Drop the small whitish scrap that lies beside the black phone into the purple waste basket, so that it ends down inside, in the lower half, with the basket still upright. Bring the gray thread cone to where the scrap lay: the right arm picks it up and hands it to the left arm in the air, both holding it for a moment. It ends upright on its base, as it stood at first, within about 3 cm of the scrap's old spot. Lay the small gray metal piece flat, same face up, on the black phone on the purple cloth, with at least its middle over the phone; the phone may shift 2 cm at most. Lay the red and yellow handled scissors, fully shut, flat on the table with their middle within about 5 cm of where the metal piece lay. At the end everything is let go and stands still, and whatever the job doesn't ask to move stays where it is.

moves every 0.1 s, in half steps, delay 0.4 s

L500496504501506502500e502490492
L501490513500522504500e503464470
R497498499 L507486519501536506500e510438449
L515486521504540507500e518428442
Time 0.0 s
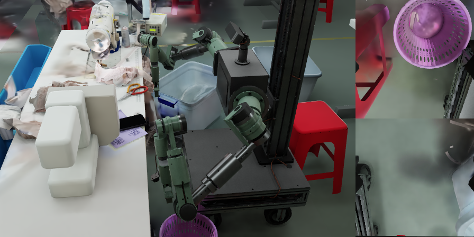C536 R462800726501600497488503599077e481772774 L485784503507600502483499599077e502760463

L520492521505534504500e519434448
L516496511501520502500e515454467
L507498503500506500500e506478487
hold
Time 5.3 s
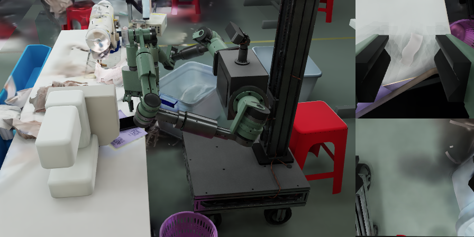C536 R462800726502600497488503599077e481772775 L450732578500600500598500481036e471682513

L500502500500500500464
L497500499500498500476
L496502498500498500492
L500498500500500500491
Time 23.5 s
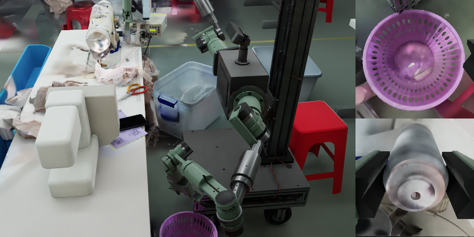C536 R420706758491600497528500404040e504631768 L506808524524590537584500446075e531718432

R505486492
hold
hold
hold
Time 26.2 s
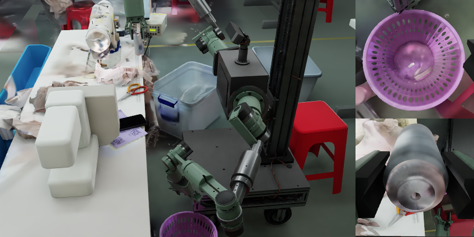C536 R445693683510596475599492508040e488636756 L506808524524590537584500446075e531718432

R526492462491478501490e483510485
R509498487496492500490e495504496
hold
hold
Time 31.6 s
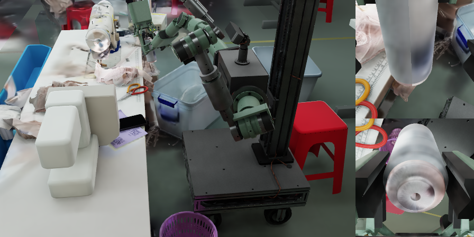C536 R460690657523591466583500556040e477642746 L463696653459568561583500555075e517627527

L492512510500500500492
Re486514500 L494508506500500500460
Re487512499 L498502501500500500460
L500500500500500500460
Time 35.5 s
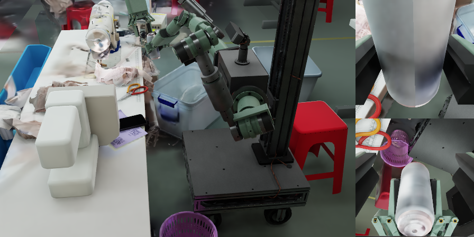C536 R455681664524591466583499556058e473645744 L465692649460568561583500555044e517627521

L525512374511520479490e438600343
L525516355511520484490e455620333
L523518337511520488490e485634328
L526528326512518493490e516642332
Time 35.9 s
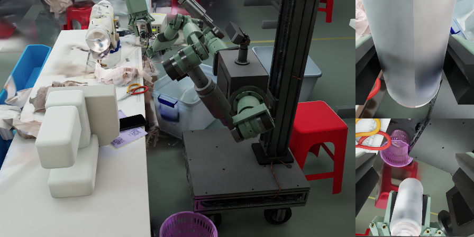C536 R455681664524591466583499556058e473645744 L470694636473570566588490547044e508635504

L529538324510512496490e545644342
L533546333507508503490e572630366
L537550347504506507490e591614385
L538552368500502507490e598592411
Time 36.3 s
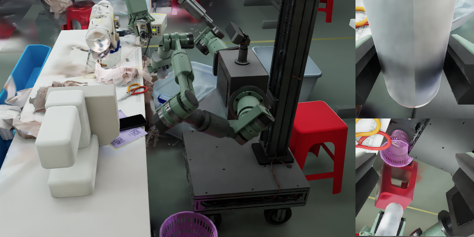C536 R455681664524591466583499556058e473645744 L476697604491567574593479530044e502660470

L537544392497500507490e592566436
L531534422496500505490e574544456
L519520455e545524477
L506508482e518508491
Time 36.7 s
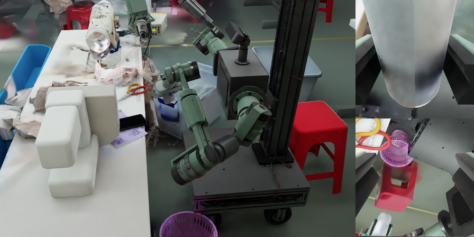C536 R455681664524591466583499556058e473645744 L484707570494564577596483522044e516686443

hold
hold
hold
hold
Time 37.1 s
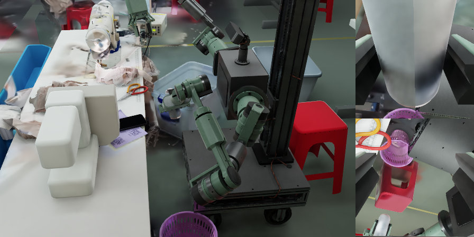C536 R455681664524591466583499556058e473645744 L490713556493565575597486522044e530695434

R498502504499500503500e503498505
R489510509501496509500e507496515
R477522519502490518500e512494523
R467532530504486526500e518494536
R460538542506482532500e521494546
R453546553508476535500e528494556
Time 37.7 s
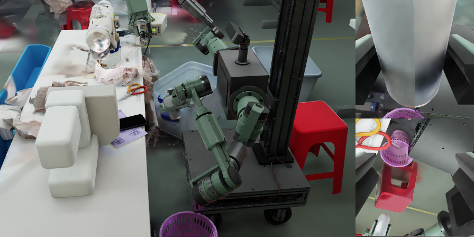C536 R455681665522592467582500557058e474645745 L490713556493565575597486521044e530695434

R448550563510472539500e533496560
R447554571514468541500e536498565
R448556575517464542500e537502567
R453560579519460538500e538506568
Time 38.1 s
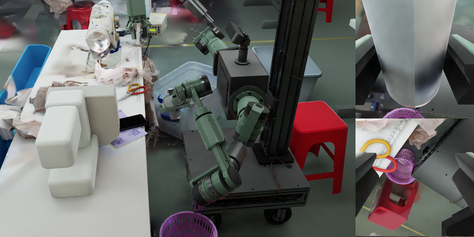C536 R447689672507596472572515568058e478644753 L490713556493565575597486521044e530695434

R457560579521458537500e539510566
R465560576523456533500e539514566
R473556566522456528500e537516559
R480554559521458527500e535518556
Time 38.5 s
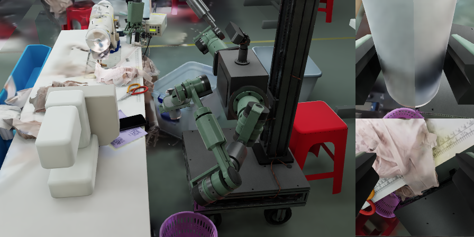C536 R436701688484597481545524586058e485644766 L490713556493565575597486521044e530695434

R489552550519460523500e532520551
R494546539516464518500e526518542
R499536529513470513500e520516532
R500526519511478510500e514512522
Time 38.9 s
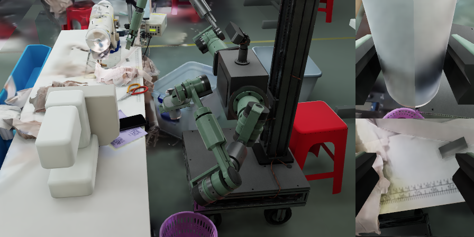C536 R429714703466593488507515599058e493646779 L490713556493565575597486521044e530695434

R500516512506488506500e506506510
R502506503e502502503
hold
hold
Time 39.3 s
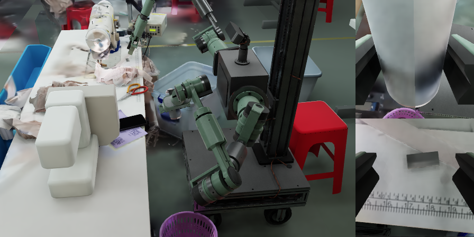C536 R428723711457590489480502598058e499650788 L490713556493565575597486521044e530695434

hold
hold
R493510500500498500491
R488522500500496500491
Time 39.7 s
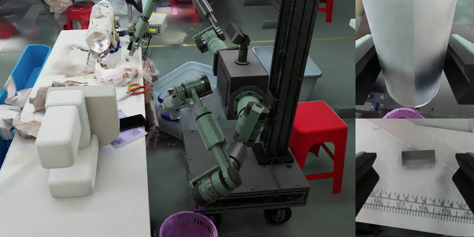C536 R428725712456589489476500597058e500651790 L490713556493565575597486521044e530695434

R487526501500496500493
R487524501
R491518501502498499500
R492518498
R489524497
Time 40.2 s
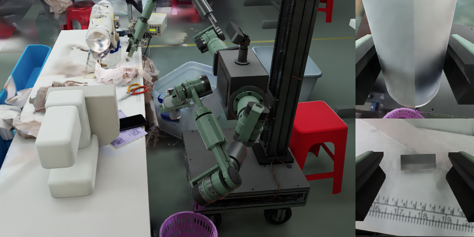C536 R426727711456589488474500597048e499652790 L490713556493565575597486521044e530695434

R492520498
R494514499
R494510499
R497506499
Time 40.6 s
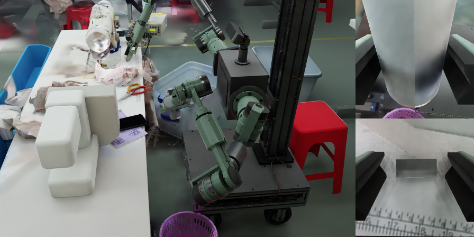C536 R424731711456589488473500596048e497653790 L490713556493565575597486521044e530695434

R500502500498500501460
R500502500498500501460
R503502501500500500462
R503496501500500500465
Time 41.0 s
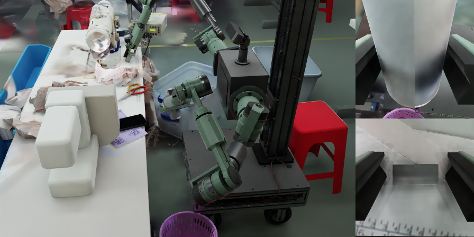C536 R423734711456589488473500596048e496653789 L490713556493565575597486521044e530695434

R507498503502500499465
R504498502500500500465
R501492502
R500484500
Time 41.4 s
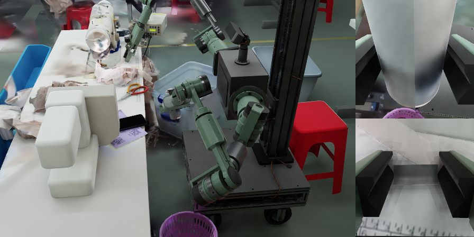C536 R422733710455589487473500596036e496653789 L490713556493565575597486521044e530695434

R506480501
R511476503
R513474501
R513476501
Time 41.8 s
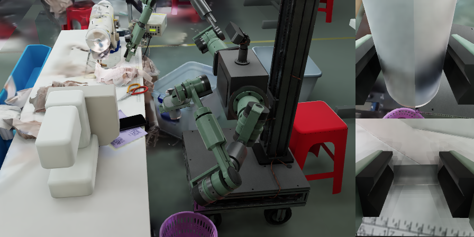C536 R423733711456589488473500596036e497653790 L490713556493565575597486521044e530695434

R512476504
R512474504
R511474503
R511478503
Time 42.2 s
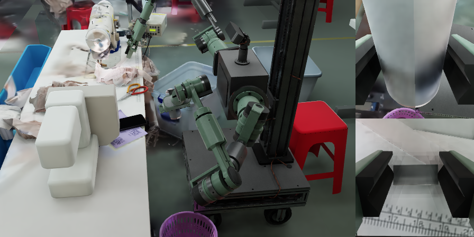C536 R425728712456589488473500596036e499652790 L490713556493565575597486521044e530695434

R506490501
hold
hold
hold
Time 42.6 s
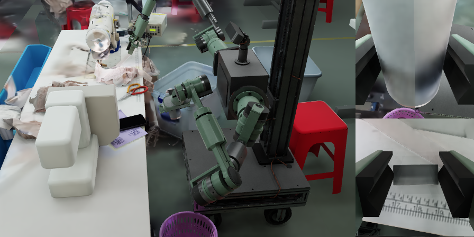C536 R428722713456589488473500596036e500652791 L490713556493565575597486521044e530695434

R496490479502496499490e490486480
R489464422505484497490e466460434
R489446347506470494490e439440380
R502450284504462491490e422440337
R526470258500456486490e419460322
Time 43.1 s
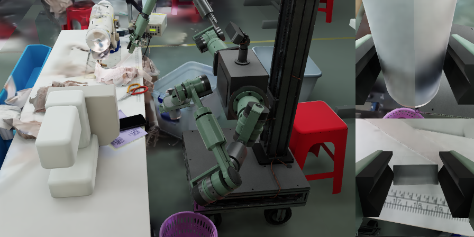C536 R428721712456589488472500596036e500650789 L490713556493565575597486521044e530695434

R543492282498460485490e432484342
R538504356497474488490e458498394
R519506443501488494490e484500456
R504504491
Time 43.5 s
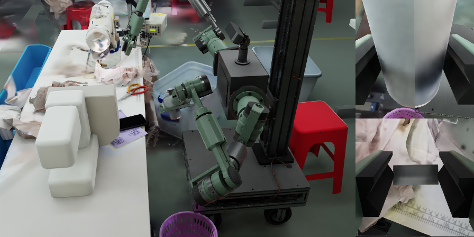C536 R427711677464591480450500587036e488641766 L490713556493565575597486521044e530695434

hold
hold
hold
R497498488e496500490
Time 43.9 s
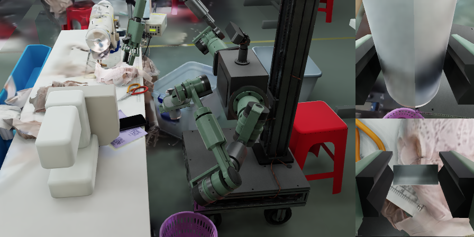C536 R433710651474593474437504577036e480639745 L490713556493565575597486521044e530695434

R489494453499496503490e492498460
R482490407497490507490e487498423
R482490365498484508490e484502387
R489498332498480508490e487510355
R501508309496478509490e493522342
R518522295496476509490e503538331
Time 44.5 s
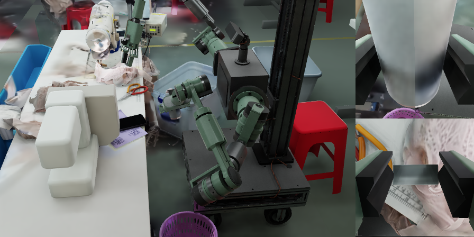C536 R431709644473593473435503576036e479639738 L490713556493565575597486521044e530695434

R536536294495476508490e513550332
R547542308493478504490e521558345
R561552330495478503490e529562362
R560548361497482502490e532558386
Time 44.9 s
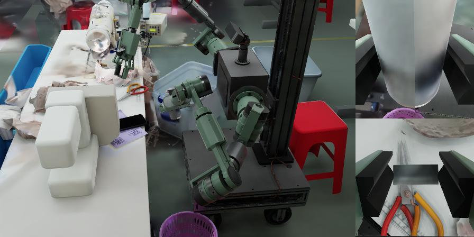C536 R430709608471590467424500565036e477643709 L490713556493565575597486521044e530695434

R552540399497486499490e528548416
R536528440497492499490e520530452
R514512477e508510483
R502502496
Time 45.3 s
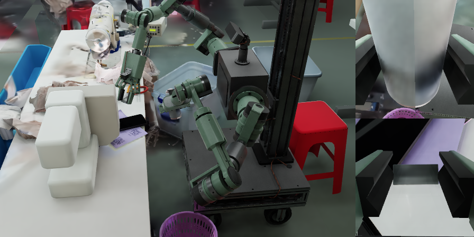C536 R439718569474587458414499552036e481654679 L490713556493565575597486521044e530695434

hold
hold
hold
R500512500
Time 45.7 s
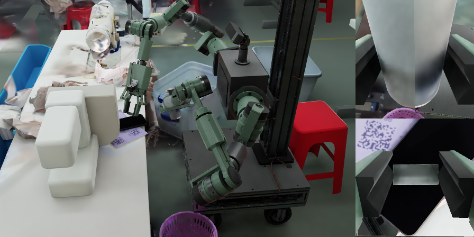C536 R445722558476586456412500547036e484659669 L490713556493565575597486521044e530695434

R500524500
R500528500
R500518500
R498514501
R498516501
R500512500
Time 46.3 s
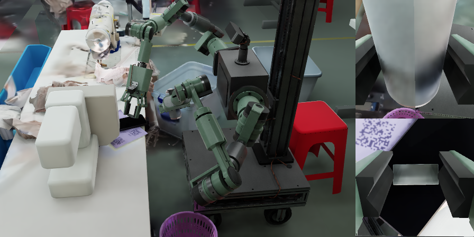C536 R446725557477586455412500547036e484660670 L490713556493565575597486521044e530695434

R500506500
R500504500500500500517
R500502500500500500517e494508499
R500500500500500500516
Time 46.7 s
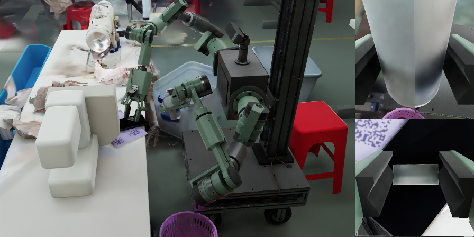C536 R446728558477586455412500547036e482660670 L490713556493565575597486521044e530695434

R498500501500500500507
hold
hold
hold
